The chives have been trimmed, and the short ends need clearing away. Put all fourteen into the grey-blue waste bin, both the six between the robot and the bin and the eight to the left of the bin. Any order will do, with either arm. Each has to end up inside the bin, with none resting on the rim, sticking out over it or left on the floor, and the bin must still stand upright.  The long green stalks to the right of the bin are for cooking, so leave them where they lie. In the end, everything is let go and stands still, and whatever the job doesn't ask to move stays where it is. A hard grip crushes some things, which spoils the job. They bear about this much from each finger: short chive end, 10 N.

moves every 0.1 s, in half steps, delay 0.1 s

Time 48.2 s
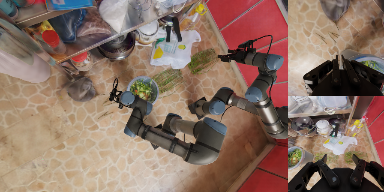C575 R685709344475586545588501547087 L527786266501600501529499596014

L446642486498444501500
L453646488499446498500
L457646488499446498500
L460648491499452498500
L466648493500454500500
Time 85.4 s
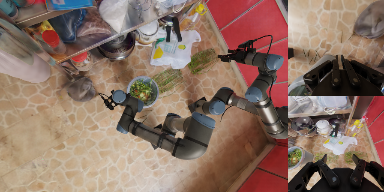C575 R685709344475586545588501547087 L517801271503600502436500576014

L445646488497510503500
L447648490497510503500
L447648490497508503500
L452632492499506503500
L459616492
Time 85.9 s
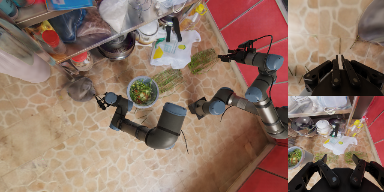C575 R685709344475586545588501547087 L505834268500600501441500581014

L472580493
L481556494498502501500
L491524499
L496512500
hold
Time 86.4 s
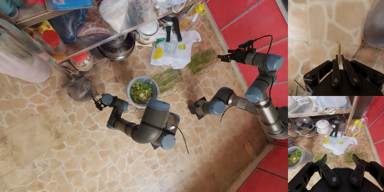C575 R685709344475586545588501547087 L501845268500600500442500582014

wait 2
L500514500
L500526500
L500532500
L498526501
L498516501
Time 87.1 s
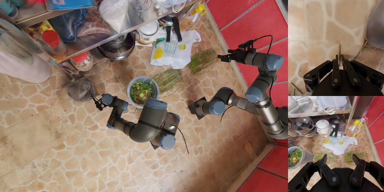C575 R685709344475586545588501547087 L501850268500600500442500582014

L498510501
L500506500
L500504500
hold
hold
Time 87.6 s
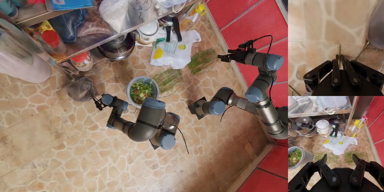C575 R685709344475586545588501547087 L501851268500600500442500582014

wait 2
L500500500500500500489
L500500500500500500489
L500500500500500500489
hold
L500496500
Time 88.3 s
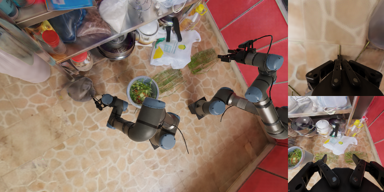C575 R685709344475586545588501547087 L501851268500600500442500582003

L500492500
L500482500
L499472498
L504456492
L507446489
L508446486
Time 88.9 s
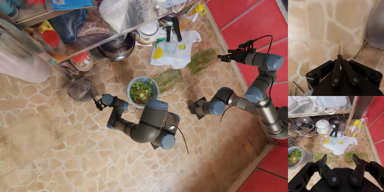C575 R685709344475586545588501547087 L502845267500600500442500582003

L506456487
L503474490
L499488496
hold
hold
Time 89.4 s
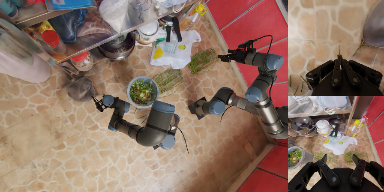C575 R685709344475586545588501547087 L503840265500600500442500582003

hold
L501478504
L505460509
L514412520
L519380527
L525350533
L526348535
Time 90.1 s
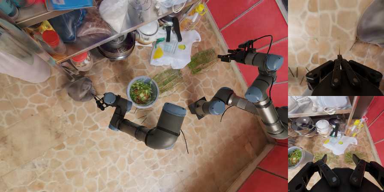C575 R685709344475586545588501547087 L506824268500600500442500582003

L533348537
L537350536
L552356536
L563360539
L585374541
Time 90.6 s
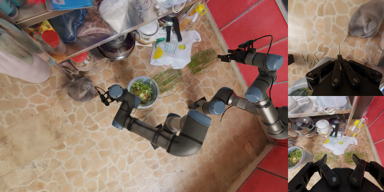C575 R685709344475586545588501547087 L517788277500600500442500582003

L598386541
L621422541
L634450540
L644502539
L642534537
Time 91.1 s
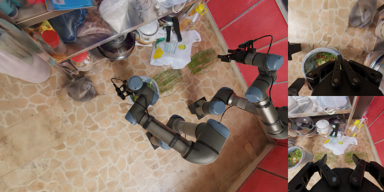C575 R685709344475586545588501547087 L540772285500600500442500582003

L612572531
L583584529
L543572518
L524552513
L506524504
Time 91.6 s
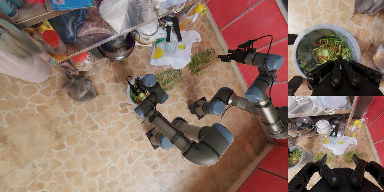C575 R685709344475586545588501547087 L560786292500600500442500582003

L503512503
hold
hold
L500500500500500500514
L500500500500500500511
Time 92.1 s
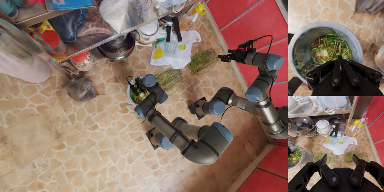C575 R685709344475586545588501547087 L561788292500600500442500582003

L500500500500500500511
hold
hold
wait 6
L490486495
L478470491
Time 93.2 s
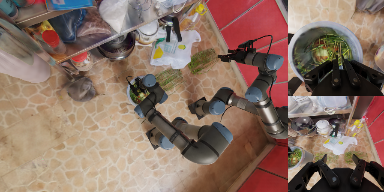C575 R685709344475586545588501547087 L561788292500600500442500582014

L445446484500476500500
L422432480502454499500
L407440479502428499500
L411458484500422500500
L417486488500414500500
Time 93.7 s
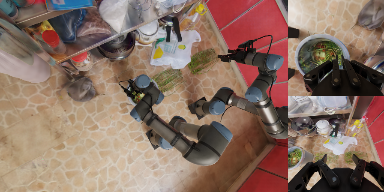C575 R685709344475586545588501547087 L545776288500600500417500555014

L419498489500416500500
L423520488500416500500
L424528490499416498500
L428550490499416498500
L429558492500416500500
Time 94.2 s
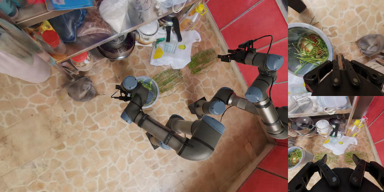C575 R685709344475586545588501547087 L527780286501600500400501492014

L433574493498416501500
L435582492498414501500
L437594491500416500500
L437598491500416500500
L440602492500416500500
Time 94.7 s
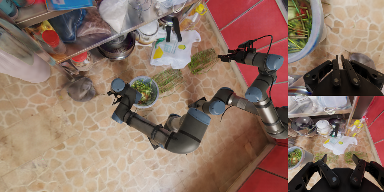C575 R685709344475586545588501547087 L513799284500600500426501433014

L440604492500414500500
L438608493500416500500
L437612491500416500500
L434620494500420500500
L431626493500424500500
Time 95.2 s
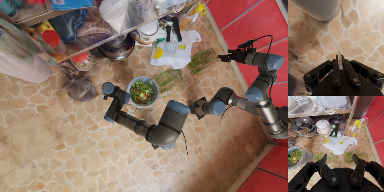C575 R685709344475586545588501547087 L500821283500600500477501403014

L436620494500446500500
L444606493500464500500
L462574495500484500500
L473550495500490500500
L489522498
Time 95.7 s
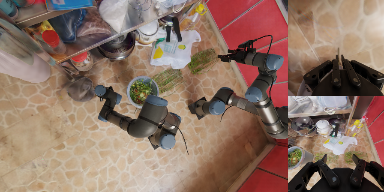C575 R685709344475586545588501547087 L488843282500600500511500401014

L493510498
hold
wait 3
L500512500
L500526500
L500530500
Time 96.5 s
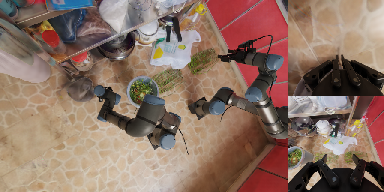C575 R685709344475586545588501547087 L487847282500600501512500401014

L500526500
L498516501
L498512501
L498504501
L500502500
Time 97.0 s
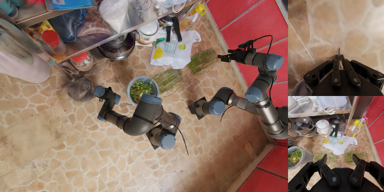C575 R685709344475586545588501547087 L487851282500600501512500401014

hold
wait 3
L500502500500500500489
L502502499500500500489
L502502499500500500489
hold
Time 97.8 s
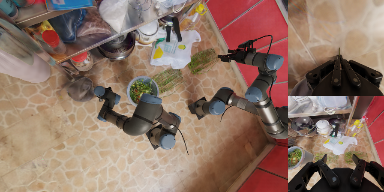C575 R685709344475586545588501547087 L487851282500600501512501401003

L504492499
L500490500
L502476499
L502470499
L522454496
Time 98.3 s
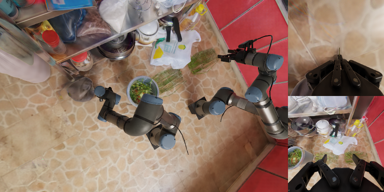C575 R685709344475586545588501547087 L488848281500600500512500401003

L541446491
L550446490
L543454490
L526474495
L510486498
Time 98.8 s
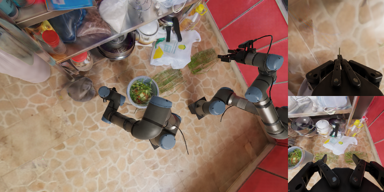C575 R685709344475586545588501547087 L496840279500600500512500401003

hold
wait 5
L507480502
L513464501
L527418503
L535384502
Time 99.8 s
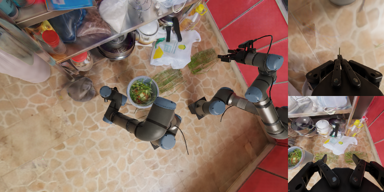C575 R685709344475586545588501547087 L498834280500600501512501401003

L544352503
L548350504
L553350504
L557352505
L570358504
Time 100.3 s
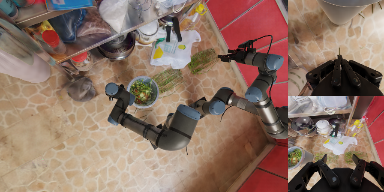C575 R685709344475586545588501547087 L509799281500600501512501401003

L580364504
L599380504
L612392504
L634426504
L646452502
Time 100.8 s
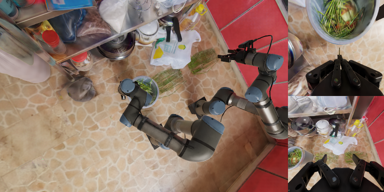C575 R685709344475586545588501547087 L532773282500600501512501401003

L651502500
L649534499
L616572496
L587586494
L544576492
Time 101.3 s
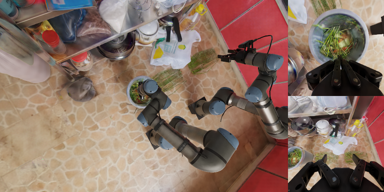C575 R685709344475586545588501547087 L560778282500600501512501401003

L523556494
L503526497
L501514497
hold
hold
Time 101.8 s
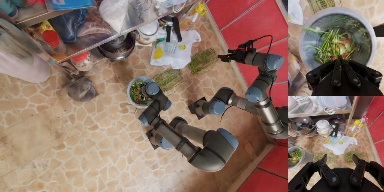C575 R685709344475586545588501547087 L564787281500600501512501401003

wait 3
L500500500500500500514
L500500500500500500511
L500500500500500500511
hold
hold
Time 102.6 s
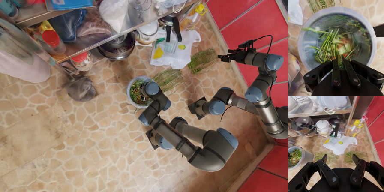C575 R685709344475586545588501547087 L564788281500600501512501401014

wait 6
L516490490
L531480480
L571460457500502504500
L598446441500504506500
L622442425500504513500
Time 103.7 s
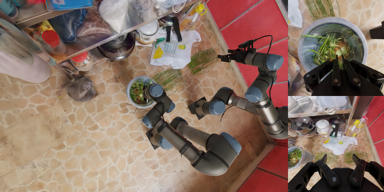C575 R685709344475586545588501547087 L575782274498600500511501401014

L625450422502504516500
L620482426503506520500
L612508433504506522500
L588562450501506521500
L574594462500506523500
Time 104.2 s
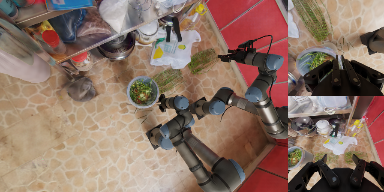C575 R685709344475586545588501547087 L598778260485599502507503400014

L542634482497506520500
L527646492497504520500
L502658506496502518500
L491656512496502518500
L475656520495502515500
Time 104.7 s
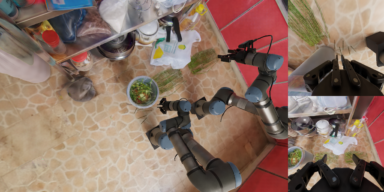C575 R685709344475586545588501547087 L605812258468595501503503400014

L470656522496502512500
L464638524497502510500
L463624522496502508500
L471584519
L481558511
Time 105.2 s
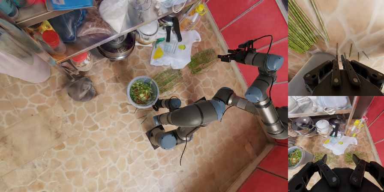C575 R685709344475586545588501547087 L598840262461592500501500400014

L491522505
L496510501
hold
hold
hold
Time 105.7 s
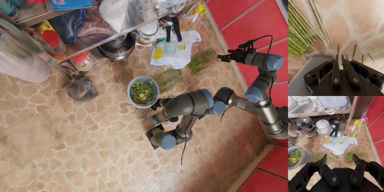C575 R685709344475586545588501547087 L597845263461592499501500400014

L492512503
L484526504
L484530504
L490526502
L496516501
L498512501
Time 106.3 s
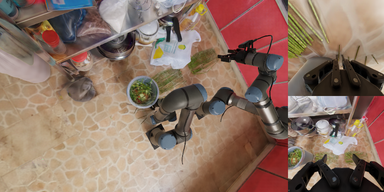C575 R685709344475586545588501547087 L594850263461592499501500400014

L501506502
hold
hold
hold
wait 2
L500502500500500500489
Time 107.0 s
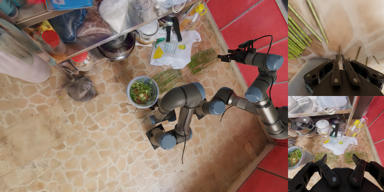C575 R685709344475586545588501547087 L594850264461592499501500400014

L500502500500500500489
L500502500500500500489
hold
L500498500
L502494499
L502490499
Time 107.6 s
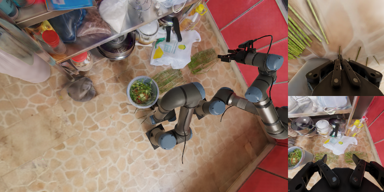C575 R685709344475586545588501547087 L594850264461592499501500400003

L501486497
L503478497
L509470495
L526460490
L539454486
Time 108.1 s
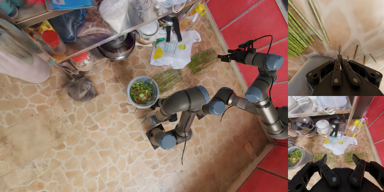C575 R685709344475586545588501547087 L596845263461592499501500400003

L544456486
L539462486
L523480492
L509490495
hold
